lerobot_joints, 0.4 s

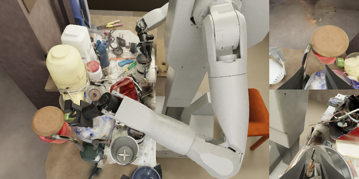R joints 29 -41 10 104 -5 33 77, 202 -175 136, -25 90 -36, 92 34 19, 24. L joints -14 51 0 -123 71 36 -41, 539 384 355, 82 11 -57, 13 -99 0, 36. Camera 270 739 1152, 1 -54 -84, -100 -2 0
{"right_j1.pos": 28.8, "right_j2.pos": -40.8, "right_j3.pos": 10.2, "right_j4.pos": 104.3, "right_j5.pos": -5.3, "right_j6.pos": 32.7, "right_j7.pos": 77.4, "right_grip.pos": 27, "left_j1.pos": -13.9, "left_j2.pos": 50.6, "left_j3.pos": 0.0, "left_j4.pos": -122.8, "left_j5.pos": 71.4, "left_j6.pos": 35.6, "left_j7.pos": -41.3, "left_grip.pos": 40}

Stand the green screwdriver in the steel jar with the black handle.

{"right_j1.pos": 29.9, "right_j2.pos": -42.9, "right_j3.pos": 8.3, "right_j4.pos": 106.1, "right_j5.pos": -7.8, "right_j6.pos": 32.1, "right_j7.pos": 78.1, "right_grip.pos": 28, "left_j1.pos": -13.9, "left_j2.pos": 50.6, "left_j3.pos": 0.0, "left_j4.pos": -122.8, "left_j5.pos": 71.4, "left_j6.pos": 35.6, "left_j7.pos": -41.3, "left_grip.pos": 40}
